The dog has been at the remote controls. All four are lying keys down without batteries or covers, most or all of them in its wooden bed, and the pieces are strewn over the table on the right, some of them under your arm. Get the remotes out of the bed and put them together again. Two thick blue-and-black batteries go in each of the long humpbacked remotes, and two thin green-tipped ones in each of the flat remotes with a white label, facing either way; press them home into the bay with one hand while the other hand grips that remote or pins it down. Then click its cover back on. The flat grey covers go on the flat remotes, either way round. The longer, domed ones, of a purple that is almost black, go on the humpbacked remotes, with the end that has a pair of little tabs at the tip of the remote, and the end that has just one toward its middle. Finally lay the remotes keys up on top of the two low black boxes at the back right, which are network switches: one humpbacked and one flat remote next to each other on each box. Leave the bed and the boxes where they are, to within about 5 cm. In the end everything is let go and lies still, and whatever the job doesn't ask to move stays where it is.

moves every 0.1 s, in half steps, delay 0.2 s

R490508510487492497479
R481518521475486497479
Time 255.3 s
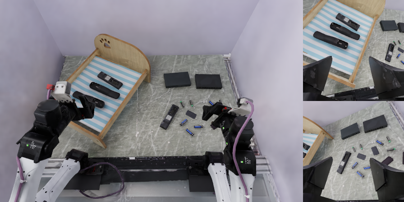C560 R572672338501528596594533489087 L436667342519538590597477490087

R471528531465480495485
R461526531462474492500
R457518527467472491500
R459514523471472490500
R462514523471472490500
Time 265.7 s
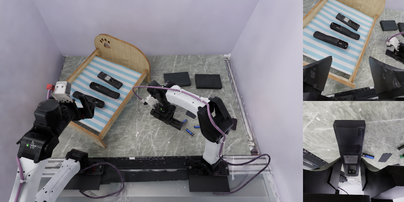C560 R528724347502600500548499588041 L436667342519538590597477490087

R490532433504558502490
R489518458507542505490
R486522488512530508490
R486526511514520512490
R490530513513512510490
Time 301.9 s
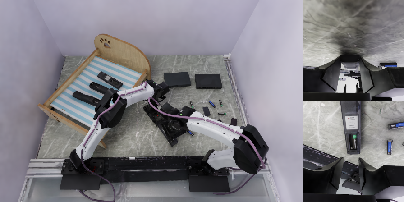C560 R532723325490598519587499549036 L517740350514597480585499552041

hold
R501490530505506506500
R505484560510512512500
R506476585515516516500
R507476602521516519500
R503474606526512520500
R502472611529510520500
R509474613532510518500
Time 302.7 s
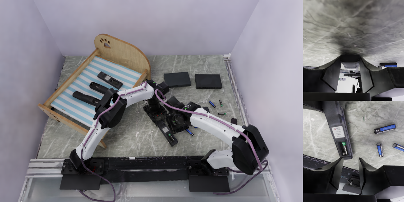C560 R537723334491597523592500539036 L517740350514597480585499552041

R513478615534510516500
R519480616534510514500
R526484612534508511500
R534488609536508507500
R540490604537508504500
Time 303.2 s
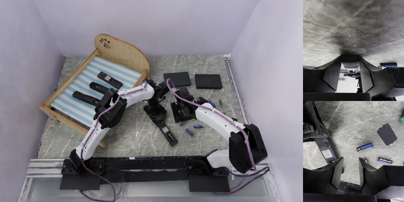C560 R543722350489592537596501527036 L517740350514597480585499552041

R546498596528504503500
R554502593521500501500
R560504590516496500500
R555502584515492503500
R542494581517488505500
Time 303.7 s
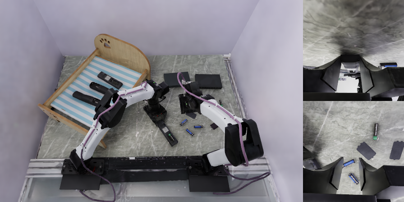C560 R552724364493587548598498518036 L517740350514597480585499552041

R532484582519486505500
R523476579521486507500
R518474573521488507500
R510472561519490505500
R500478551519490505500
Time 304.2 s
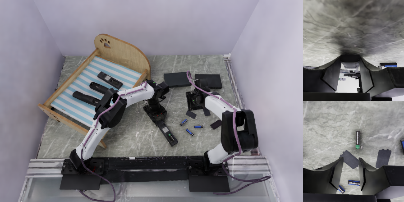C560 R564731372493589546598498518036 L517740350514597480585499552041

R494482546518490503500
R494486543517492505500
R493492539517494505500
R495496535514494504500
R495498532514494504500
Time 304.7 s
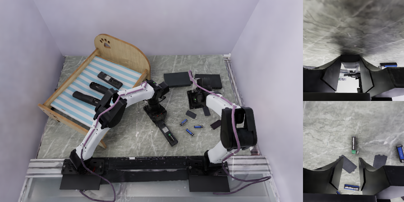C560 R566732374492588548598498519036 L517740350514597480585499552041

R496498527513494503500
R495496522511494504500
R497494518511494504500
R497492518510494502500
R495492517508494504500
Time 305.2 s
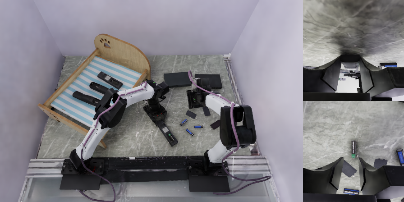C560 R565733376492586550598498520036 L517740350514597480585499552041

R497492518508496504500
R497492515508496504500
R500494513507498502500
R499496508
hold
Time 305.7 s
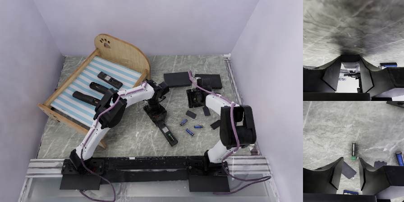C560 R565732378490585552598499521036 L517740350514597480585499552041

hold
hold
R500502497
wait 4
R506512498499502498500
R509524498499506498500
R509532498
R508532501
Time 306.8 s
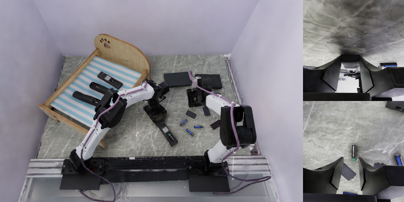C560 R565732379489584553598499522036 L517740350514597480585499552041

R508522507
R507512512504504499500
R508508509
R508510504500504500500
R507510499
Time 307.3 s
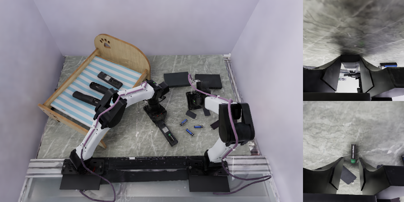C560 R565738377489585551598499522036 L517740350514597480585499552041

R506510498
R505510496
R505510496
R505510496497504500464
R505508496497504500464
R499508493496502501476
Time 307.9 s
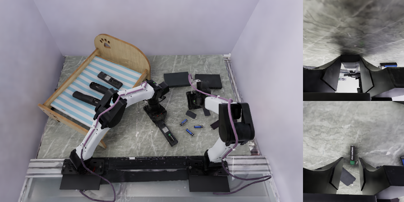C560 R566738379490584553598499521030 L517740350514597480585499552041

R496510488493500501492
R496510485493500501492
R496510485493500501492
R498470488494500499492
R499430493497500500492
R481422469493496501492
R461416455494494502492
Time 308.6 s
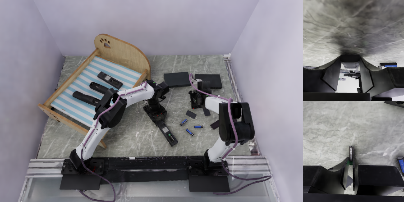C560 R567738380491583555598498519009 L517740350514597480585499552041

R446416451500490503492
R436426446500488503492
R443438438496490501492
R449450433494492499492
R453456425492492499492
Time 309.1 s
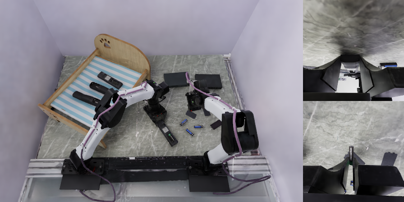C560 R559730369487588546597502525009 L517740350514597480585499552041

R455462418492492499492
R458466416492492499492
R460470412490490498492
R460472412491490495492
R462474415489490493492
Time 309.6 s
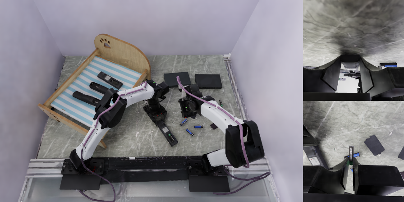C560 R549726355483591537595504532009 L517740350514597480585499552041

R463480412488490492492
R464482414487490490492
R464484416488490489492
R467488424491490489492
R471490439495492491492
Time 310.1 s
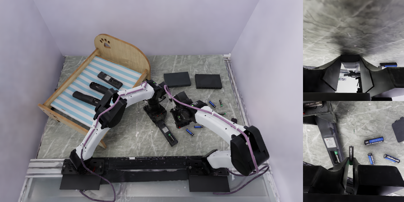C560 R540725341483595527591504541009 L517740350514597480585499552041

R475492453498494491492
R481494464501496492492
R485496471501496492492
R489494480502498493492
R495496491
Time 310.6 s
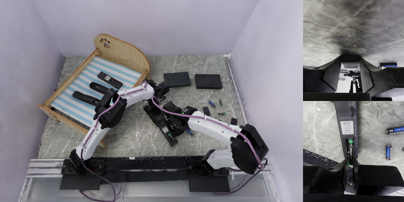C560 R533727327488598518587502549009 L517740350514597480585499552041

R499498498
R500500503
R500506503
R498508504507498502492
R495504507507498502492
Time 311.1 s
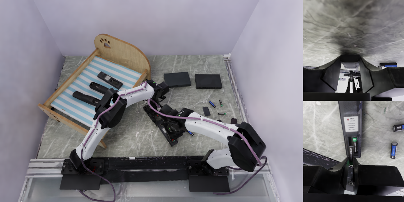C560 R532729324491598516587500549009 L517740350514597480585499552041

R492496509508498504492
R490492510508498504492
R492490509508498504492
R493488508508498504492
R493488508508498504492
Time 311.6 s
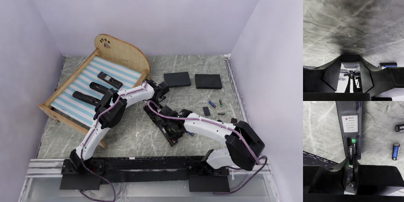C560 R532731324491598516587500549009 L517740350514597480585499552041

R495490507507498502492
R495490507507498502492
R497490505505498503492
R497490505
R498494504
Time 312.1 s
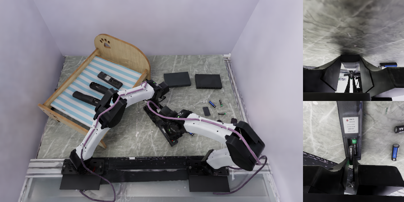C560 R532731324491598517587499549009 L517740350514597480585499552041

hold
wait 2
R496510498500502500492
R492522496
R492526496
R495532497
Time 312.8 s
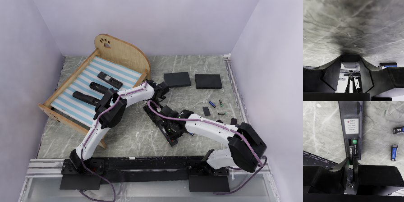C560 R532729325489598519587500549009 L517740350514597480585499552041

R495526504497504497492
R492520509
R490514516
R485510523
R483506524
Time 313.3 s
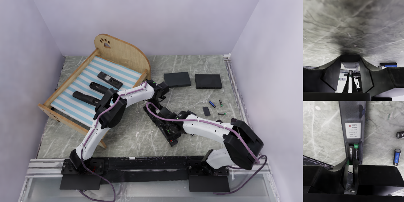C560 R530733325490598519587499550009 L517740350514597480585499552041

R482506522
R481506521
R482506519
R484506518501504504514
R484506518501504504507
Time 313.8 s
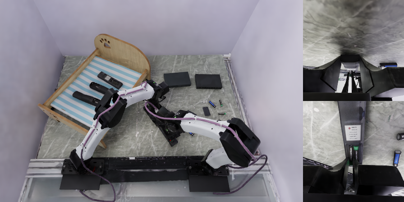C560 R530734326492598518587498550009 L517740350513597481585499552041

R484506518501504504506
R487502513
R490502510
R492500509
R495500507
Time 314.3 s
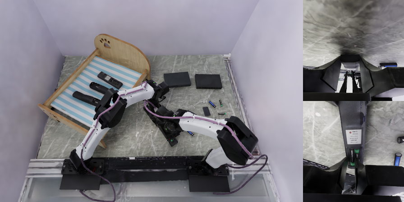C560 R529734327491598518587499549017 L517740350513597481585499552041

R498482501
R502462496
R500466500513496507500
R498472504524490514500
R503480500520490512500
R509494492512492506500
R512502486503492497500
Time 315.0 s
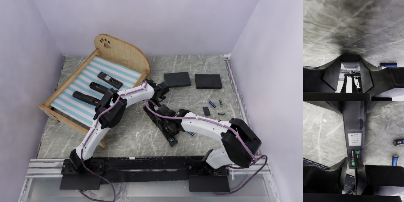C560 R527731330485596525587501550017 L517740350513597481585499552041

R512504483499494496500
R516506479498494494500
R516506479498494494500
R516504482498496494500
R511498488
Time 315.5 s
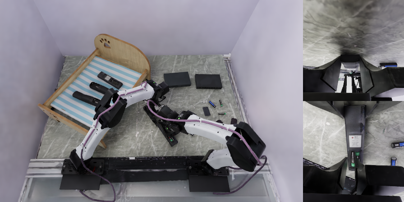C560 R527731330482594528586501551017 L517740350514597481585499552041

R509498492
R509500492
R506502495
R505502496
hold
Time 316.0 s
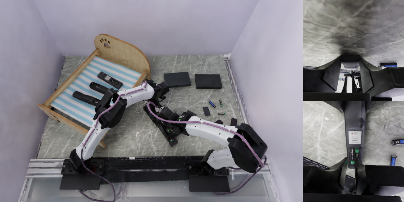C560 R528731329483595528585499552017 L517740350514597480585499552041

hold
hold
hold
R498500501500500500484
R498500501500500500484
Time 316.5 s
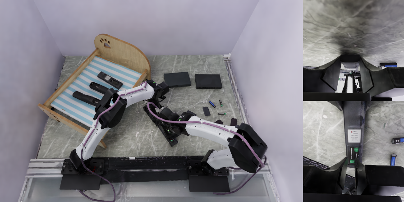C560 R529731328484595527585499552017 L517740350514597480585499552041

R498500501500500500491
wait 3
R508508494
R516514487
R517514486
R511510491
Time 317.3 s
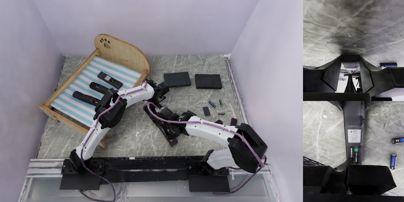C560 R529731328484595527585499552000 L517740350514597480585499552041

R508510494
R508518494
R509522495499498498500
R510528497
R512532498498500494500
